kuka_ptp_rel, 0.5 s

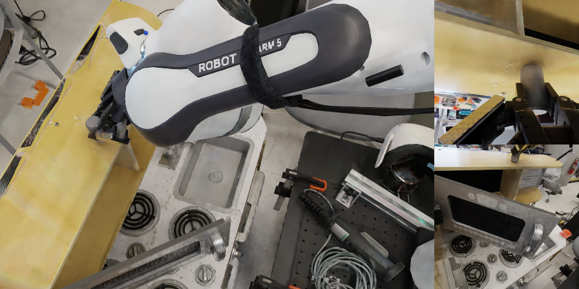R joints -6 12 11 -119 50 166 -65, 709 48 522, 60 27 -75, -41 91 0, 27. Camera 397 305 1090, 16 -46 -88, -94 -34 0

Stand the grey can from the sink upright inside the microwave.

PTP_REL {A1 -0.17, A2 -9.28, A3 1.40, A4 -11.32, A5 9.76, A6 1.31, A7 -7.79}
GRIP(0.0)
